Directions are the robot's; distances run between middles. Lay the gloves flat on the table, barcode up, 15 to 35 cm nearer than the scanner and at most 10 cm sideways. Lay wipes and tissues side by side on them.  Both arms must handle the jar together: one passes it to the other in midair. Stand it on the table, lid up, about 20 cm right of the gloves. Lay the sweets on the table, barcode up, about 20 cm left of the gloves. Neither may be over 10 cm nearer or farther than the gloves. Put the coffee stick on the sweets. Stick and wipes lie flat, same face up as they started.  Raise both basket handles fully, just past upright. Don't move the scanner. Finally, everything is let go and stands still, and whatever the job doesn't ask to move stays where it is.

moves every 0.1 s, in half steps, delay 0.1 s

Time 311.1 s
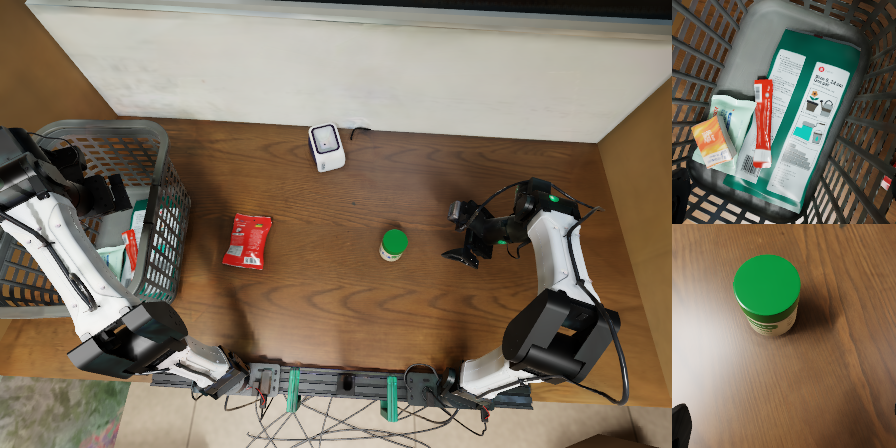C566 R566688324439577519530500595097 L381654326477591535591507542096

L466520478497506492500
L469544484489506487500
L471552486487506485500
L475550488487506487500
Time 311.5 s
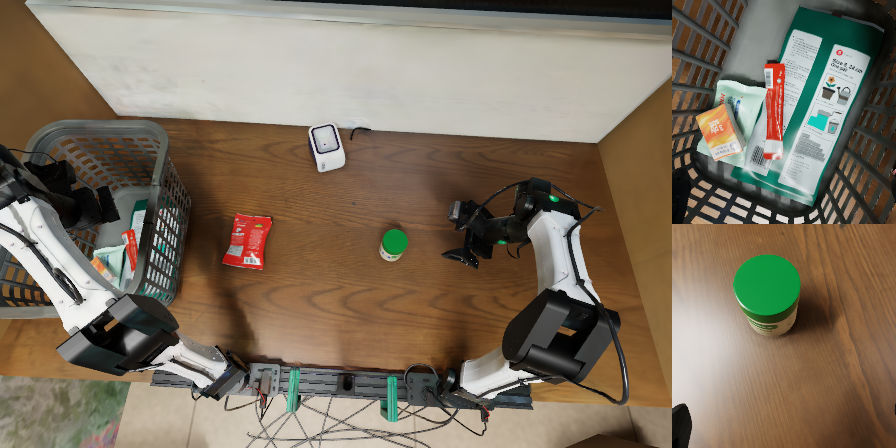C566 R566688324439577519530500595097 L374662322484594529591503542096

L479546487489506489500
L481552485489504489500
L487534487493504492500
L489540487493502490500
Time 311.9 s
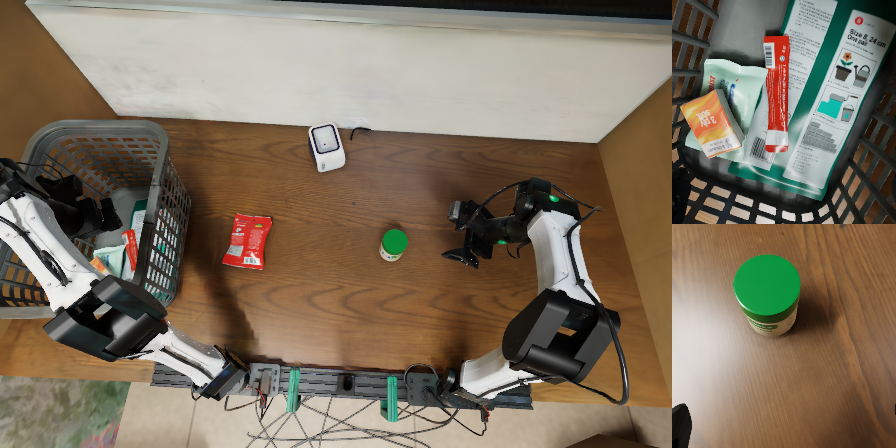C566 R566688324439577519530500595097 L371674321493598519591499541096

L485546489491502491500
L483560489489502487500
L483550491491502491500
L485540491493502492500
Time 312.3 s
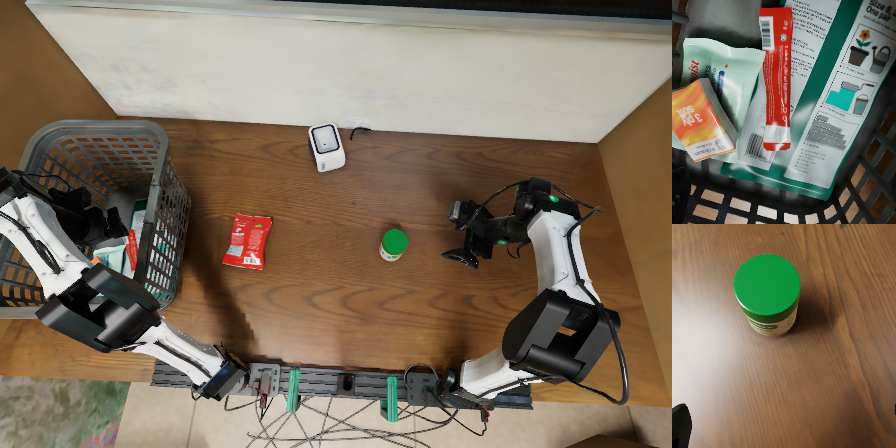C566 R566688324439577519530500595097 L370685319501599511591494541096

L485526491496502496500
L485524491496502496500
L485520491496502498500
L485514491498502498500
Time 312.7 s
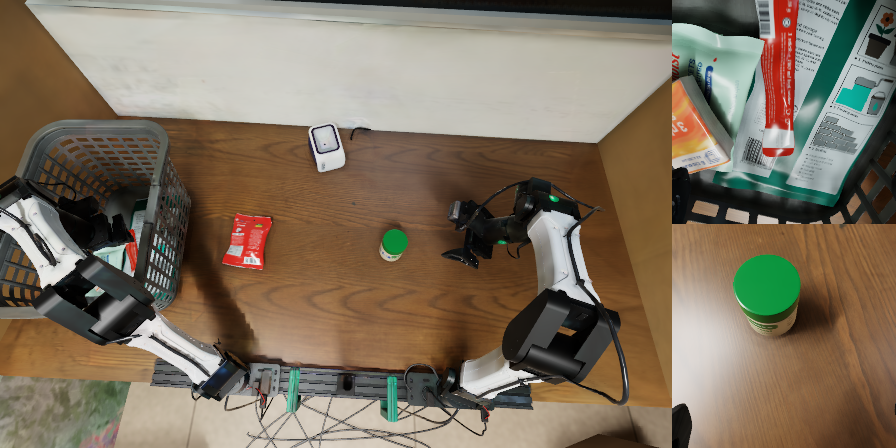C566 R566688324439577519530500595097 L369692318507600505591491541096

L486508493
L486504493498500502500
L487502493498500502500
L487504493498500500500
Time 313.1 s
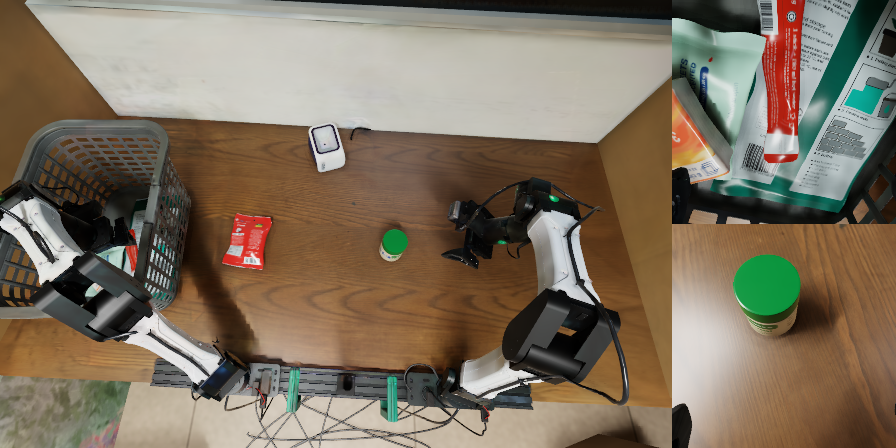C566 R566688324439577519530500595097 L368696318510599503591490541096

L486502493
L486496493
L486488495
L488484495
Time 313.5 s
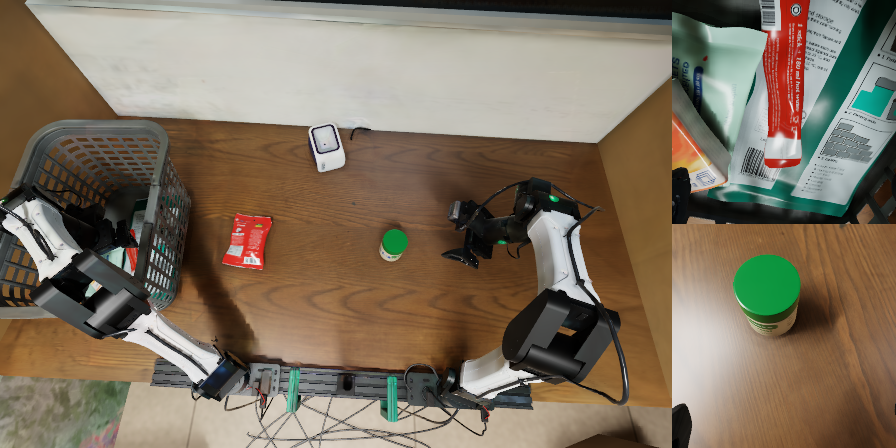C566 R566688324439577519530500595097 L368699317512599501590489542096

L488484497
L488484497
L488484497
L490484497
L492486499
L494486502
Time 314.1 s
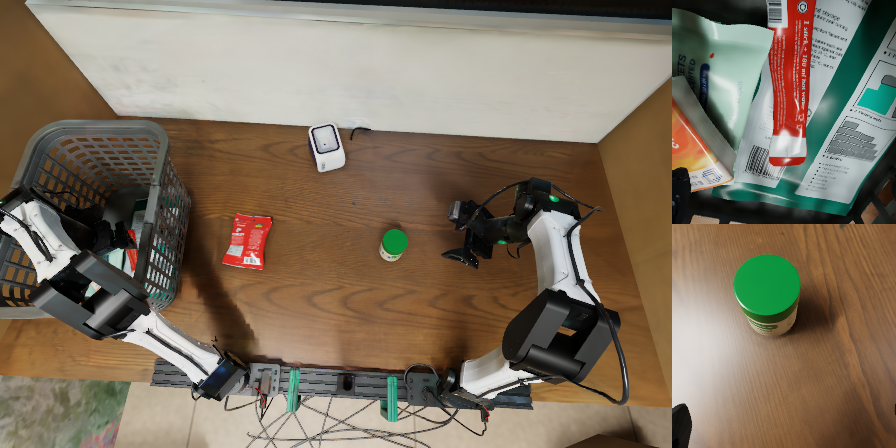C566 R566688324439577519530500595097 L367699317511599501590489542096

L496486502
L498486502
L498486502
L498486502
L498486502
L498486502
L498488502
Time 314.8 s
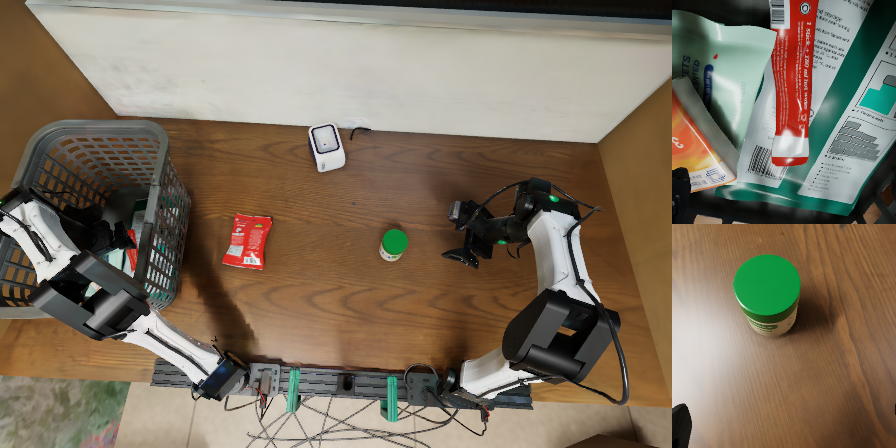C566 R566688324439577519530500595097 L367699316511599501591490541096

L498492502
hold
hold
hold
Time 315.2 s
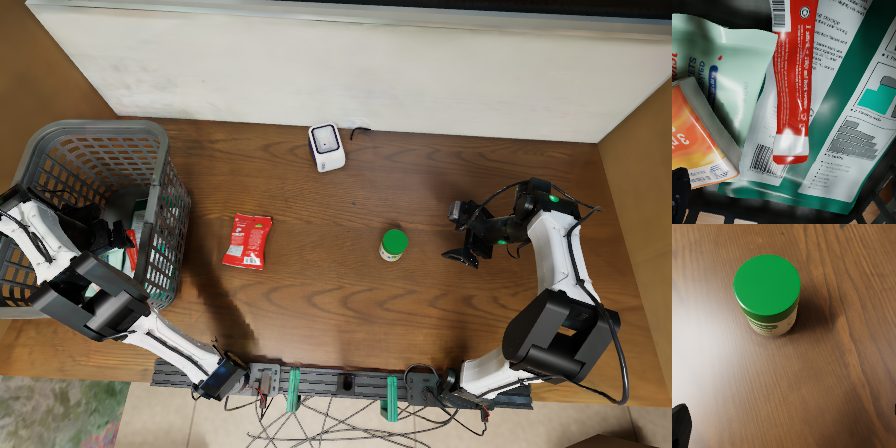C566 R566688324439577519530500595097 L366697317509600502591490541096

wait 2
L500502500498500498495
L500502500498500498495
L500504500498500498492
L504510496498500496492
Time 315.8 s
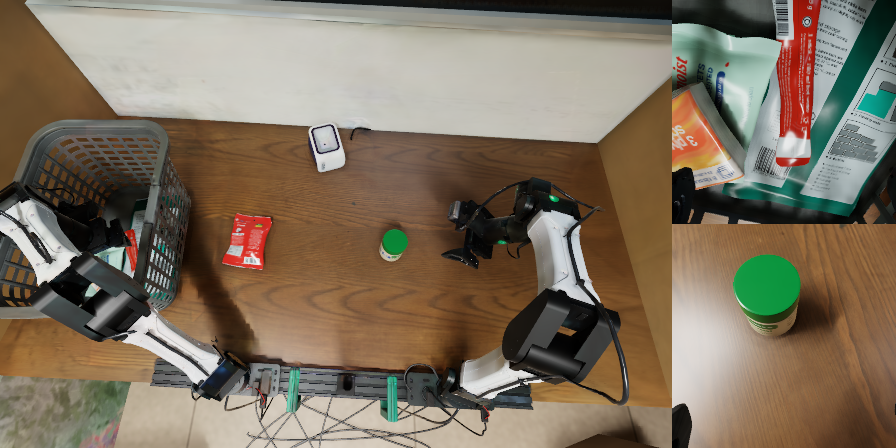C566 R566688324439577519530500595097 L366696317508600504591491541091

L504510498498500496492
L504510498498500496492
L504510498498500496492
L502510498498500498492
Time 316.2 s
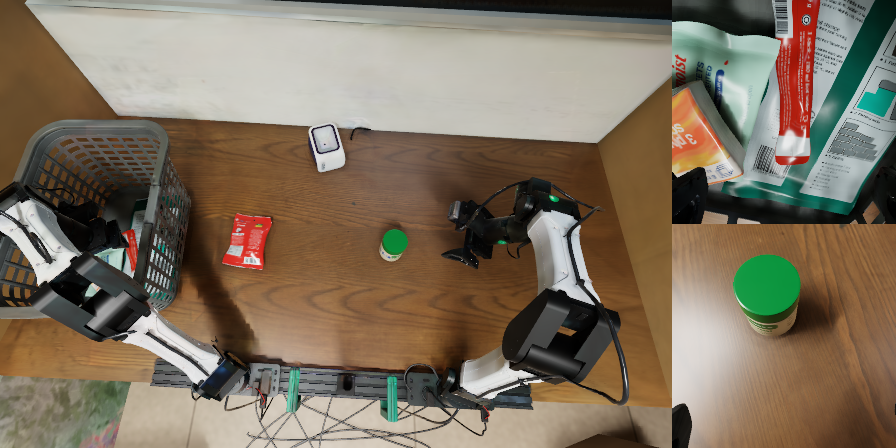C566 R566688324439577519530500595097 L366696317508600503591491541079

L502510498498500498492
L502510498498500498492
L502510498498500498492
L502510498498500498492
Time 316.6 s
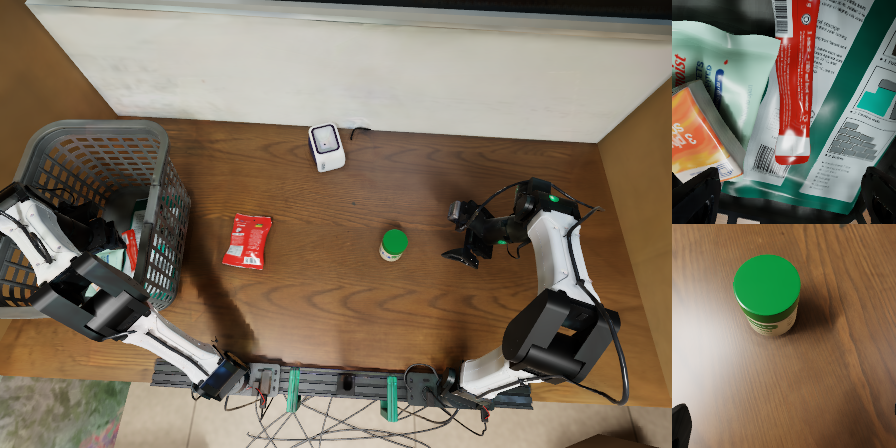C566 R566688324439577519530500595097 L366696317508600503591491541067

L504510498498500498492
L504510498498500498492
L504510498498500496492
L502506498498500498492
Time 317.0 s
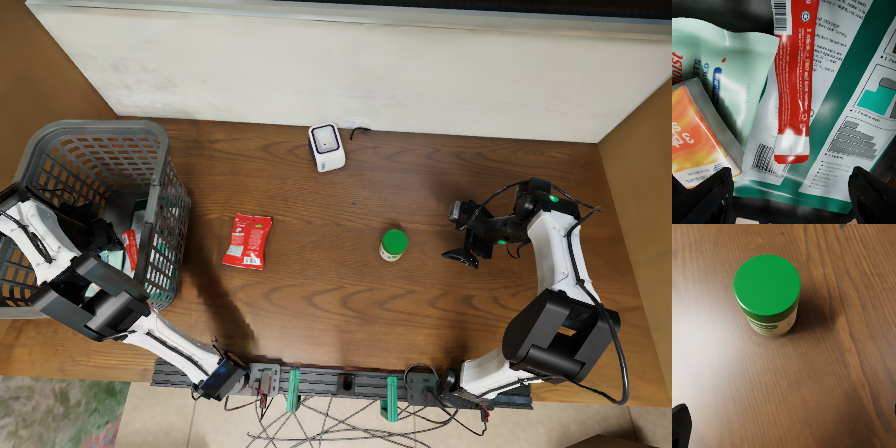C566 R566688324439577519530500595097 L366697317509600503591491541055

L500504500498500498494
hold
hold
L498496502
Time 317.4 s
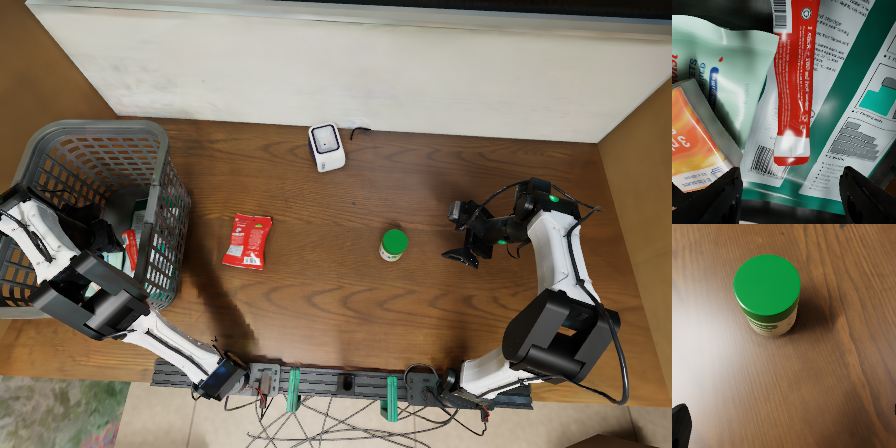C566 R566688324439577519530500595097 L366698317510599502591490541048

L498494502
L502524500502502502500
L506552500
L514554493
L518542493500504500500
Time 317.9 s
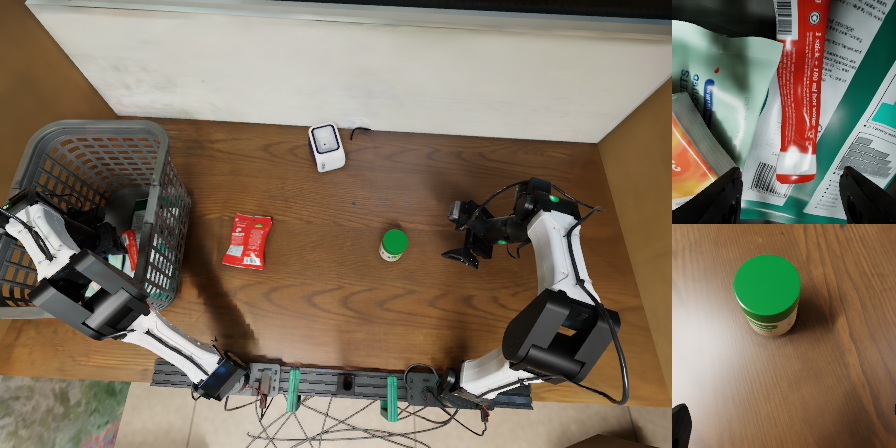C566 R566688324439577519530500595097 L366704317510599502591490541048

L512534499
L512532497
L510516497
L508510499
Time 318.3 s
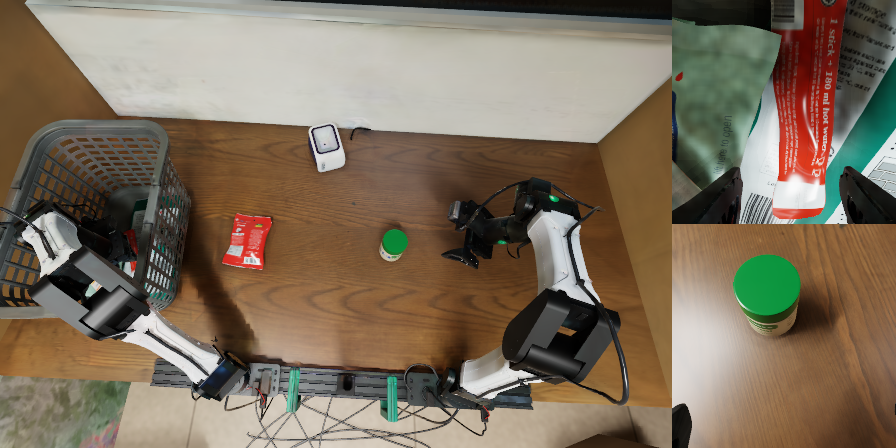C566 R566688324439577519530500595097 L367713316511599501591490541048

L506508502
L506508502
L508508501
L508508501
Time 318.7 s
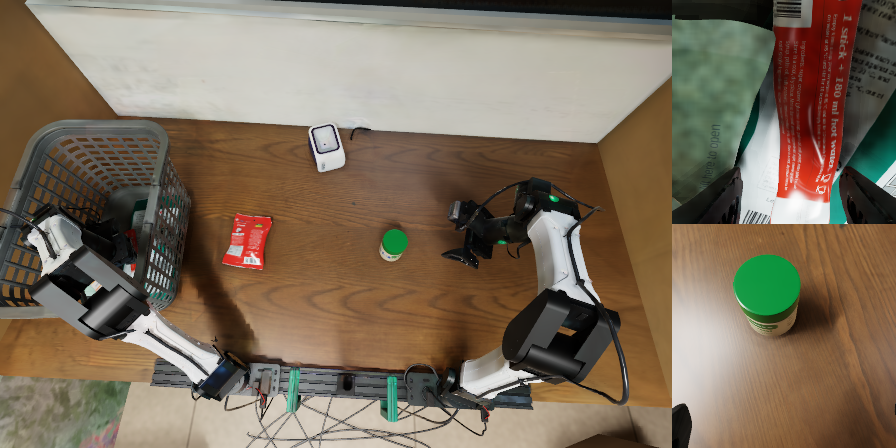C566 R566688324439577519530500595097 L368716315510599501591490541048

L508510501
L508510503
L508508503
L508506501
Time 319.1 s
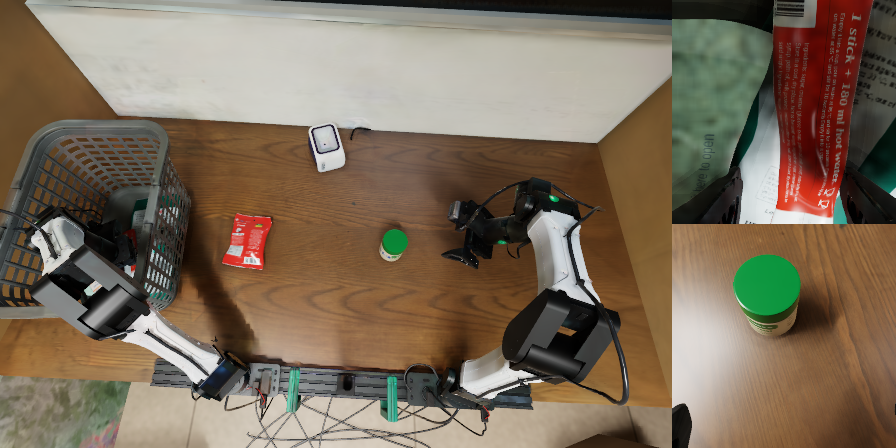C566 R566688324439577519530500595097 L368718315510599502591490541047

L508504501
L508504501
L508504501
L508504501
L508504501
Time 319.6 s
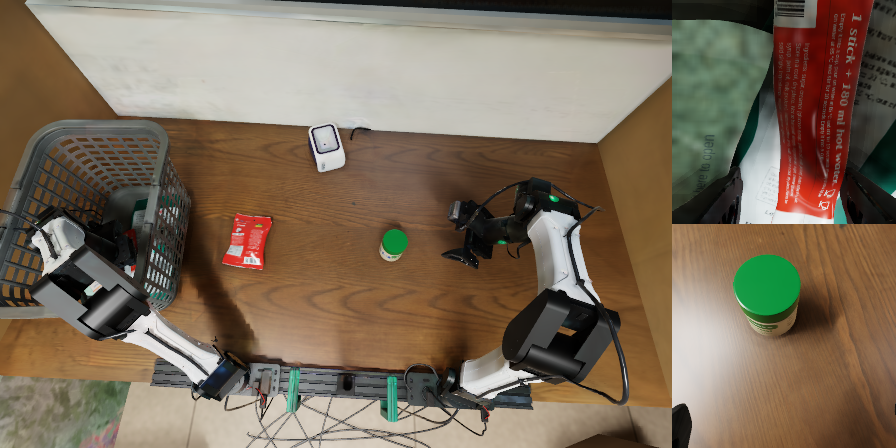C566 R566688324439577519530500595097 L367718315509600502591491541047

L508504501
L508504501
L508504501
L508502501
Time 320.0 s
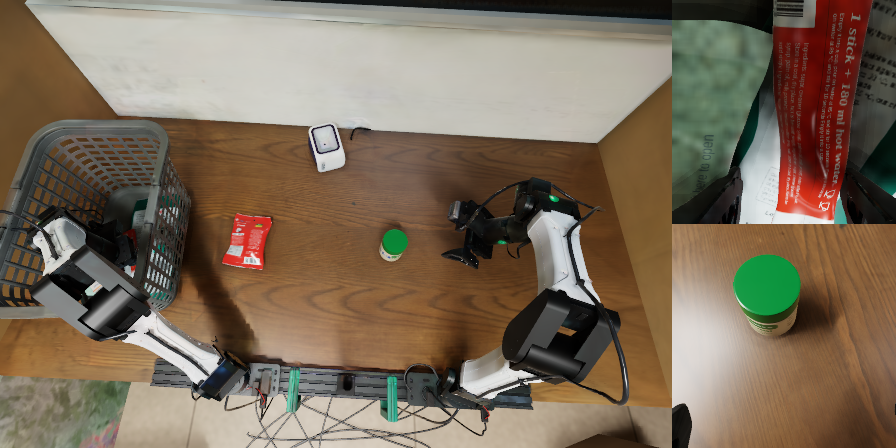C566 R566688324439577519530500595097 L367718315508600502591492541047

L508502501
L508502501
L508502501
L508502501
L508502501
L508502501
L506502502
L506502502
L506502502
L506502502
L506502502
L506502502
L504502502
L504502502
L504502502
L504502504
L504502502500500496495
L504502502500500496495
L504502504500500498492
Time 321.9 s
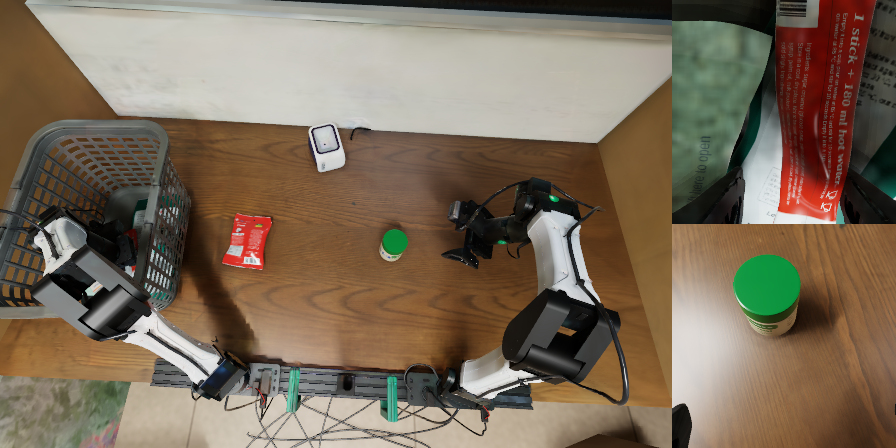C566 R566688324439577519530500595097 L368718316508600502591492540044

L504502504500500498492
L504502504500500498492
L504502504500500496492
L502502502500500496492
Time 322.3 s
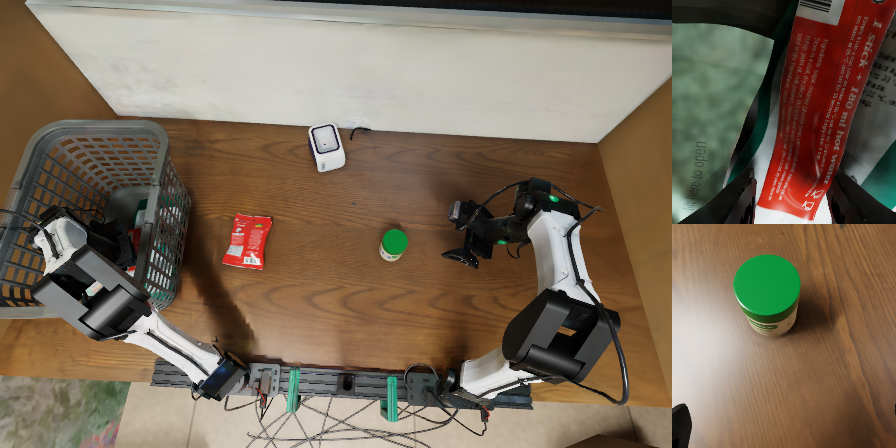C566 R566688324439577519530500595097 L369719316509600502591491540033

L488496501500498502492
L482494497500498504492
L482494497500498506492
L484494499500498506495
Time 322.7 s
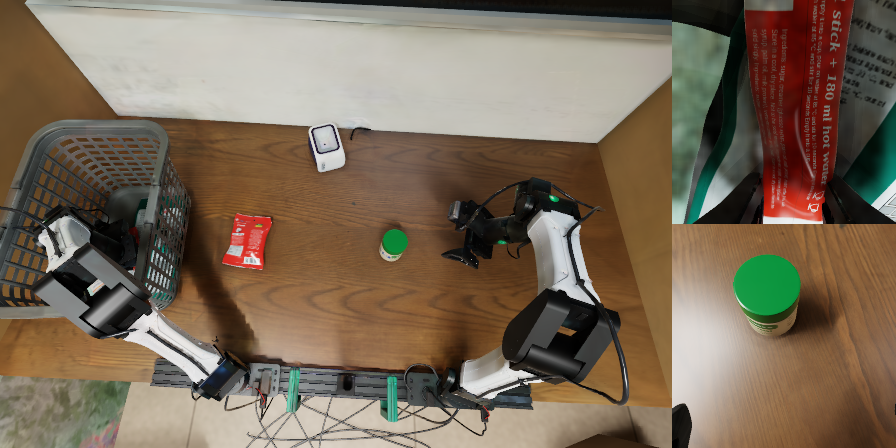C566 R566688324439577519530500595097 L371719316512599502591489539027

L486494501500500506495
L486494499500500504506
L488494499
L488494499
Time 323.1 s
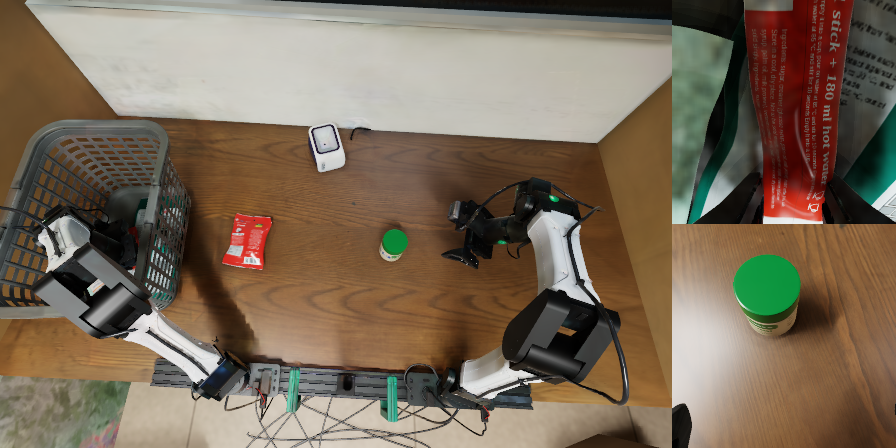C566 R566688324439577519530500595097 L370719317511599502592489539027

L492496499
L494496498
hold
hold
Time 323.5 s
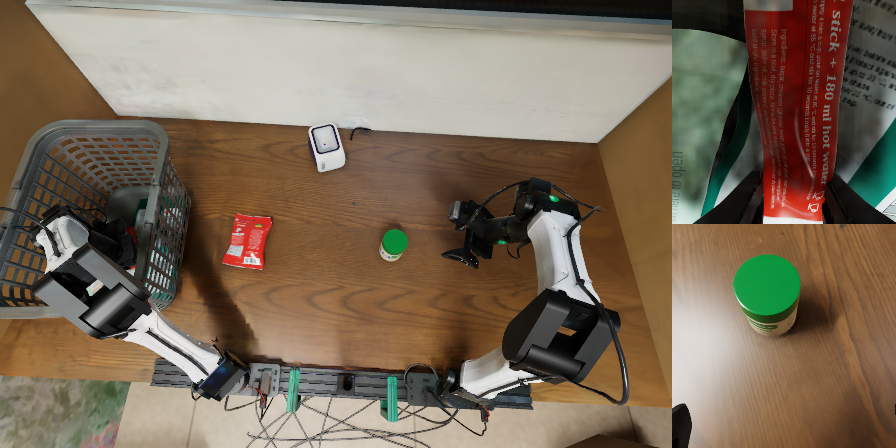C566 R566688324439577519530500595097 L369719316510599502592490539027

hold
L506488502
L514478501
L514456501
L510432505
L503402512504500506500
L499382518509500509500
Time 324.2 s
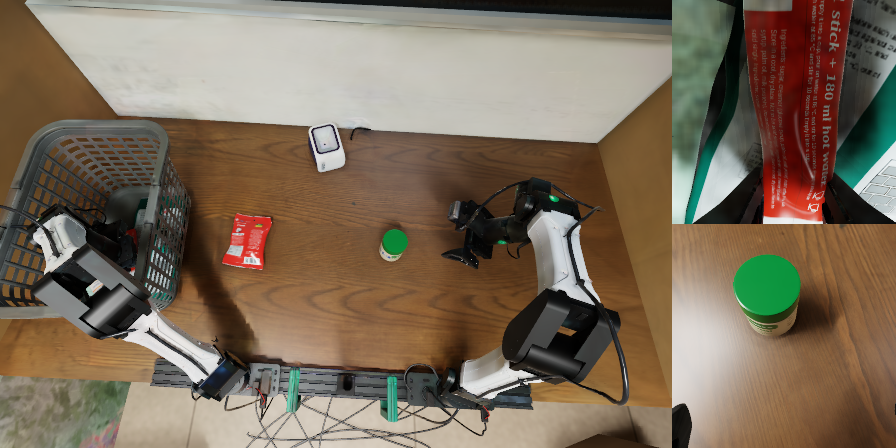C566 R566688324439577519530500595097 L371715314514599498591488539027

L501362522511502511500
L508348524511506511500
L512340527517508519500
L514342531526510526500
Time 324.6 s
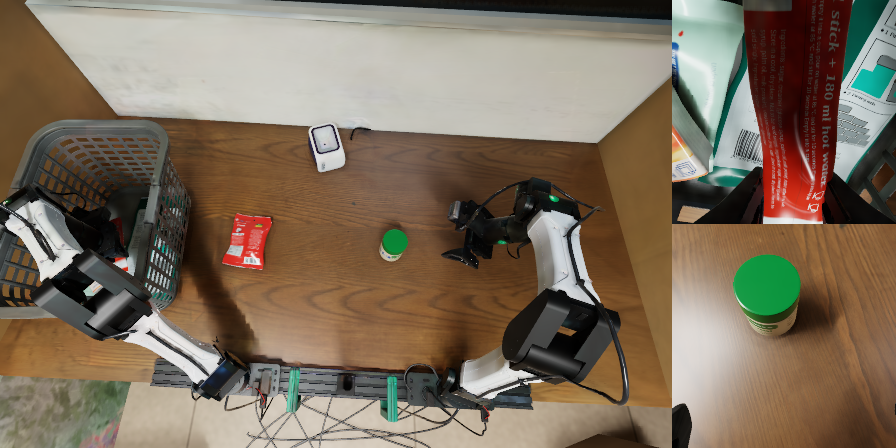C566 R566688324439577519530500595097 L371697316513599498592489539027

L518344527532512534500
L520346523537512538500
L529340520539512538500
L533336520541514537500
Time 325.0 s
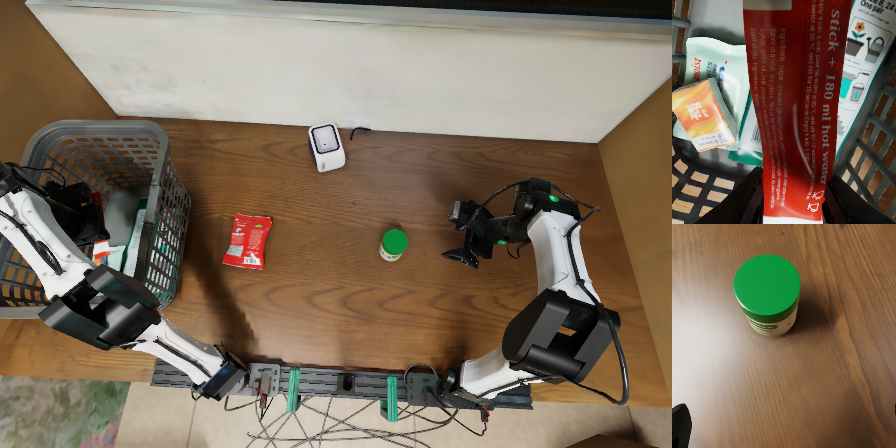C566 R566688324439577519530500595097 L371675319497599512594498534027

L544346523540514535500
L553356521538514532500
L566374522536514524500
L572388521531514518500
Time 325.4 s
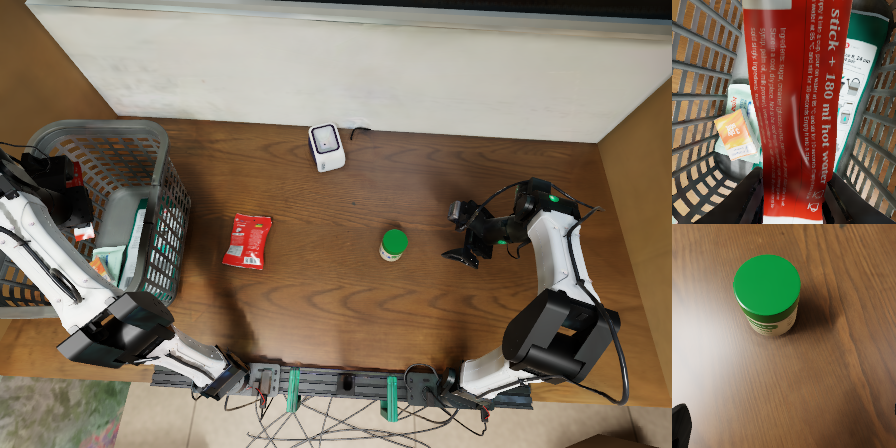C566 R566688324439577519530500595097 L376653322480593531595511529027

L586404520529514510500
L599416517528514504500
L607434513524512498500
L611444509522512495500
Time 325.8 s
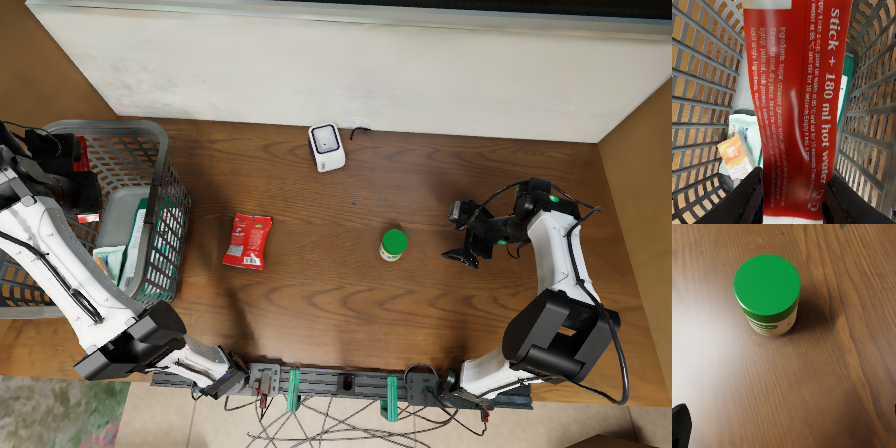C566 R566688324439577519530500595097 L386640326476587543596515522027

L594464504517510491500
L594484502511508485500
L598500504507508482500
L594504504505508482500
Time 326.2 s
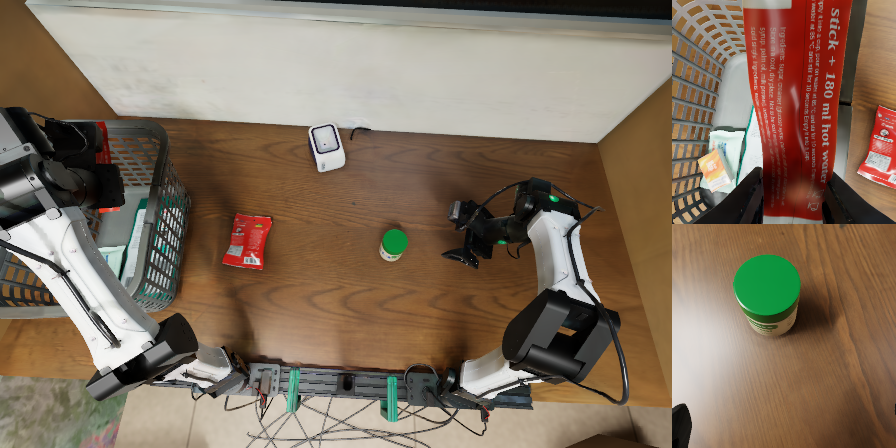C566 R566688324439577519530500595097 L399634328480584551598513518027

L594514502501508480500
L598520500495508480500
L584520496495508480500
L578534495489506481500
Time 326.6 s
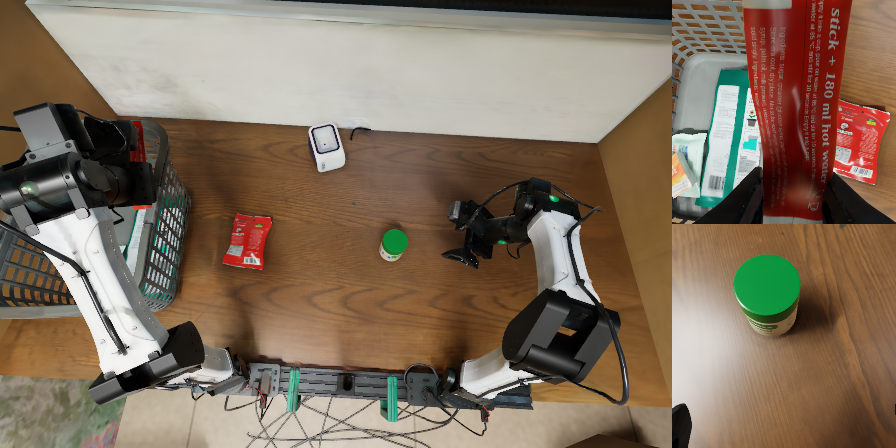C566 R566688324439577519530500595097 L413636330489586550599506511027

L576546491483506481500
L572542491483506483500
L564550492481504485500
L558564492475504486500
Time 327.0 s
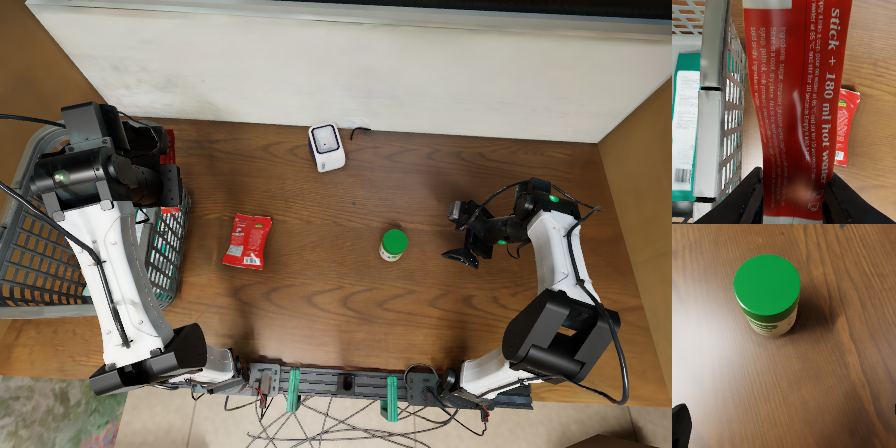C566 R566688324439577519530500595097 L422642330497590543600500507027

L554570492473504488500
L546578493471502490500
L542590495465502490500
L538594496463502490500
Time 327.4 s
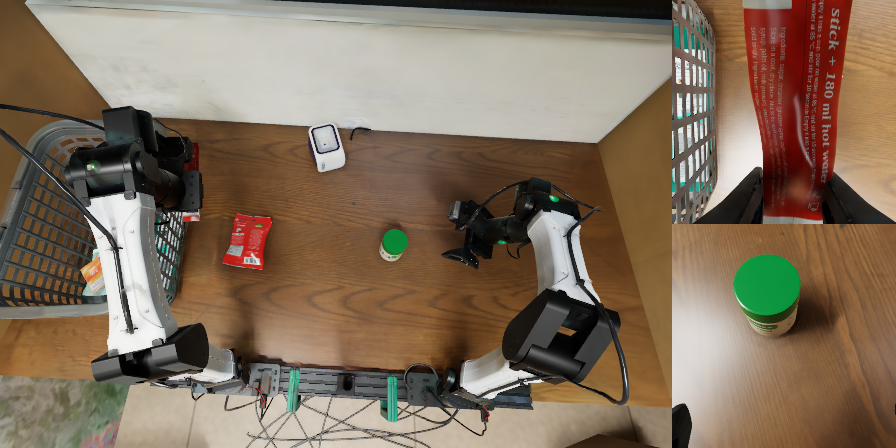C566 R566688324439577519530500595097 L429651329503595532600496504027

L532598494463502492500
L529598490461502493500
L525592490464504494500
L524594492470504496500
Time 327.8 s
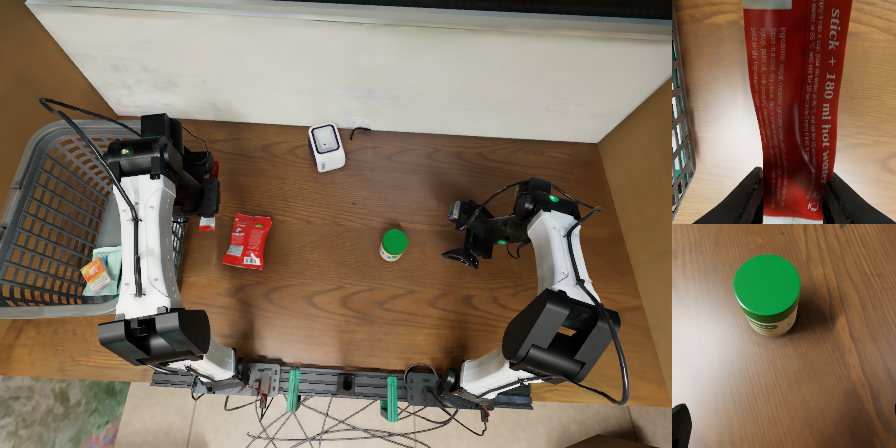C566 R566688324439577519530500595097 L433665329507599513600493503027

L523596490476504496500
L523598490480504497500
L521574487484504497500
L521576487488504497500
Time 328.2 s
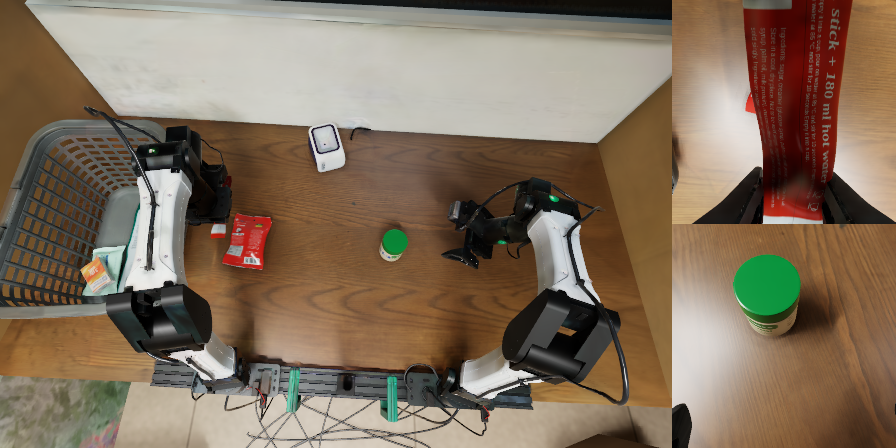C566 R566688324439577519530500595097 L435679330508600502600492501027

L521582489492506499500
L525594484492506499500
L523570480492506499500
L521570479492506499500
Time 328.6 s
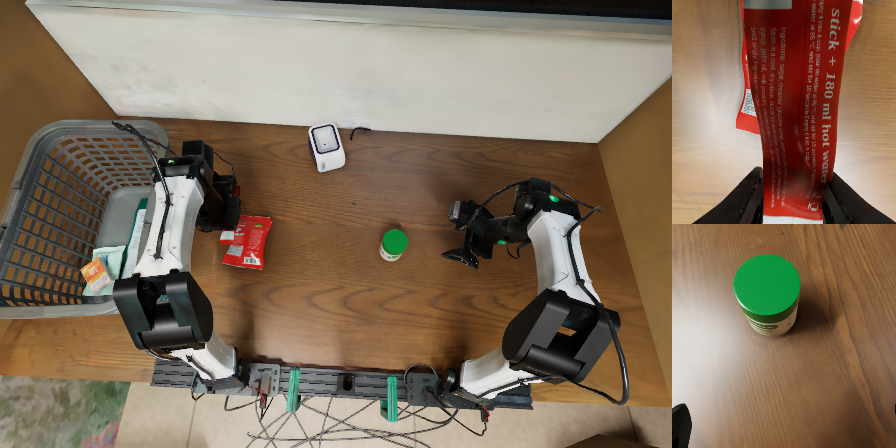C566 R566688324439577519530500595097 L437691330508600501600492499027

L521580483494506498500
L523588478492508499500
L522586476490508499500
L521578477490506499500
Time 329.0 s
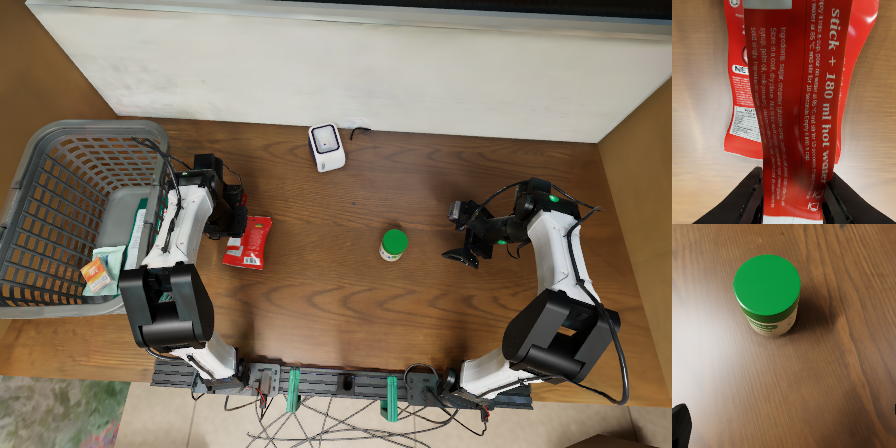C566 R566688324439577519530500595097 L438702331508600501600492497027

L517568477492504499500
L515556477492504499500
L515548477492504499500
L515542479492504499500
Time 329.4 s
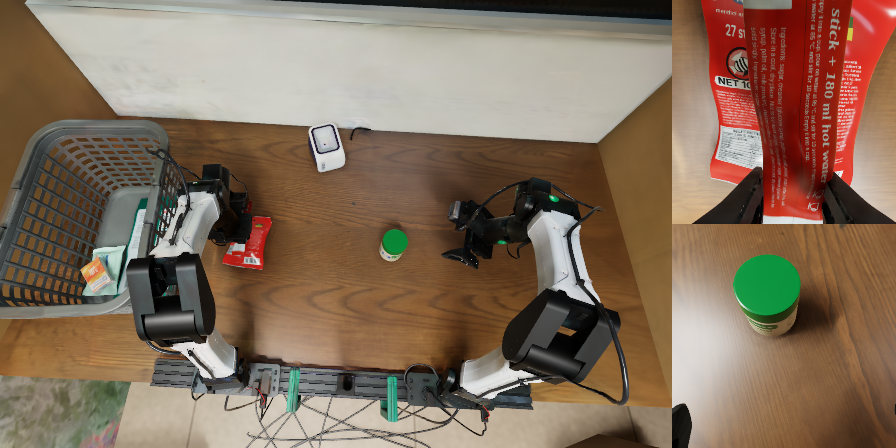C566 R566688324439577519530500595097 L438711331508600501600492496027

L515538479492504499500
L515536477492504499500
L515536477494504498500
L515536477494504498500
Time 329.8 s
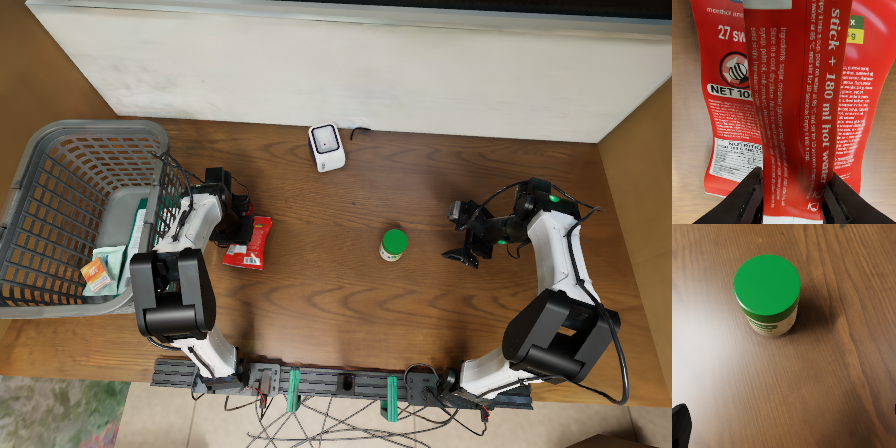C566 R566688324439577519530500595097 L439715331508600501600492496027

L515536477492502499500
L515530477492502499500
L515524477492502499500
L513518479494502498500
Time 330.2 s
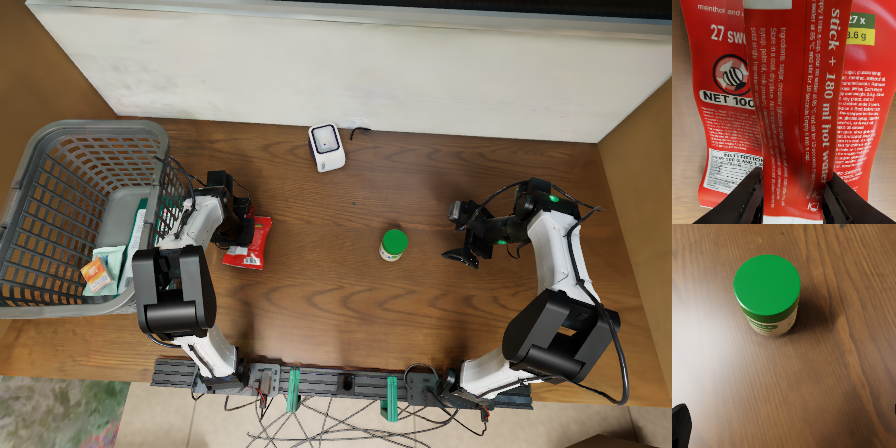C566 R566688324439577519530500595097 L439717331508600500600492496027

L513518479494502498500
L513518479494502498500
L513518477494502498500
L511512483494502498500
L507506491
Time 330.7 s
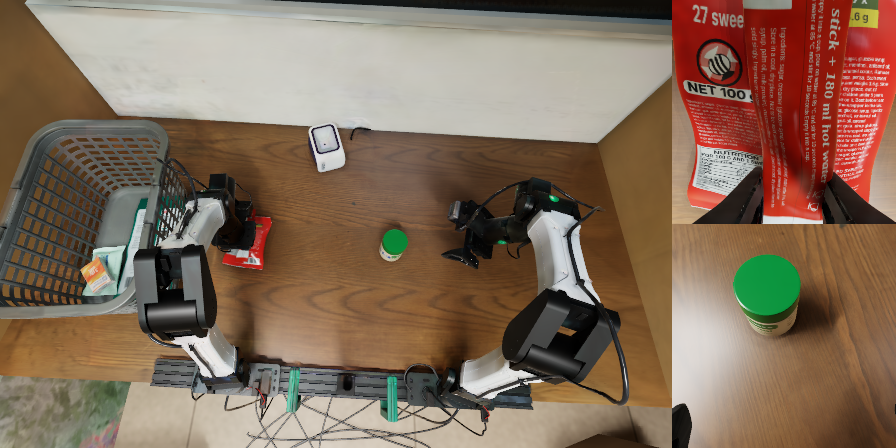C566 R566688324439577519530500595097 L439719328509600498600491495027

L506502498
L504502496
L502502498
hold
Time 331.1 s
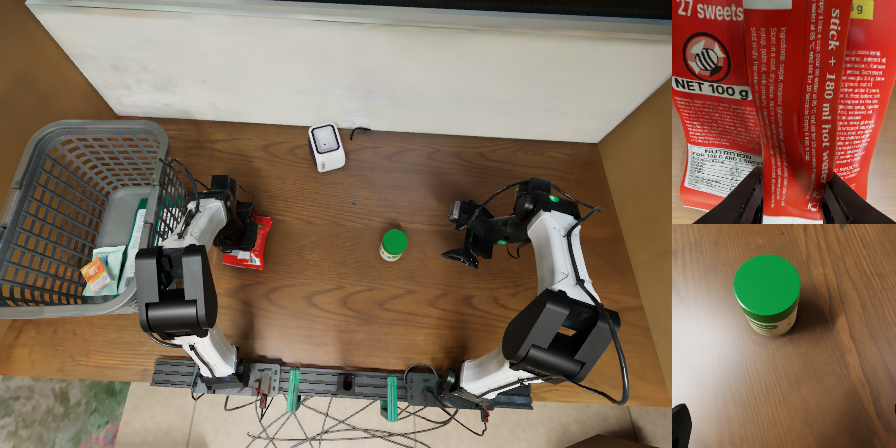C566 R566688324439577519530500595097 L440719328509600498599491495027

hold
L502498500500500500520
L502498500500500500520
L502498500500500500511
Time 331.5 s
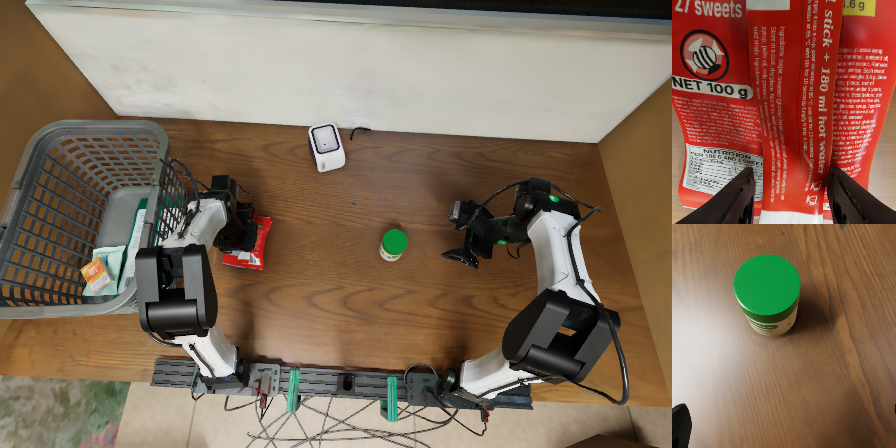C566 R566688324439577519530500595097 L440720328509600497599491495041

hold
hold
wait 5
L500464502502500500540
L500430502502500500540
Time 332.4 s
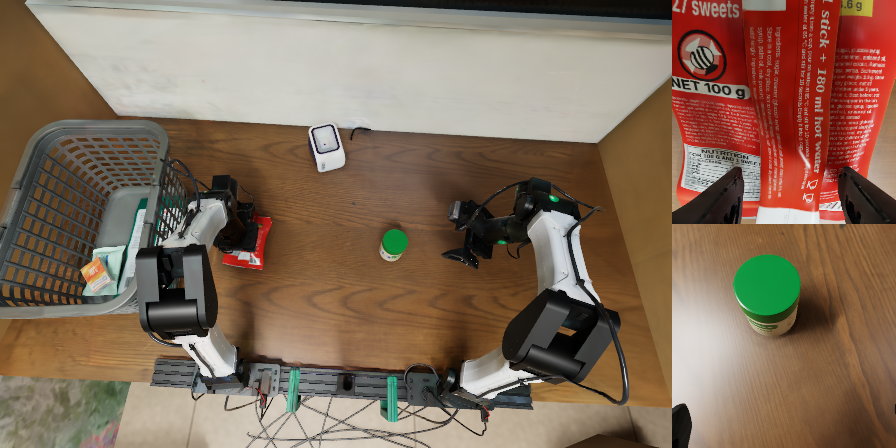C566 R566688324439577519530500595097 L440720327509600496599491495057

L495392514510500501529
L490362535522500503512
L482344533530498506506
L476338530535498508500
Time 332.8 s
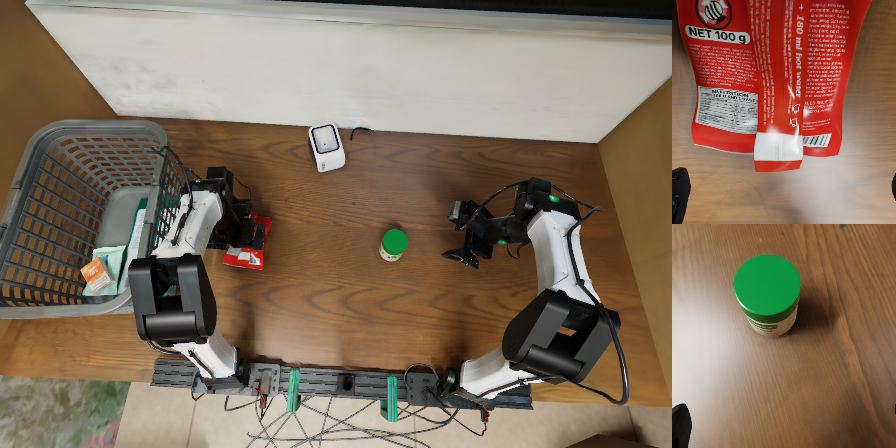C566 R566688324439577519530500595097 L441706325509599492599491495097

L471334522537498512500
L465334520537498514500
L457334515535498516500
L451334513533498516500
